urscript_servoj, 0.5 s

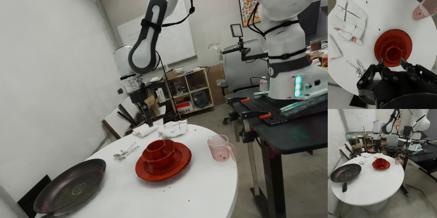R joints -10 30 11 -115 -5 144 -21, 596 19 195, -2 6 -100, -42 91 7, 60. Camera 381 672 455, 18 -94 -30, -95 -9 -31
servoj([-0.1821, 0.5287, 0.1963, -2.0151, -0.0802, 2.5131, -0.3751])
rq_move(81)

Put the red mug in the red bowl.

servoj([-0.1819, 0.5279, 0.1976, -2.0062, -0.0805, 2.5017, -0.3755])
rq_move(79)
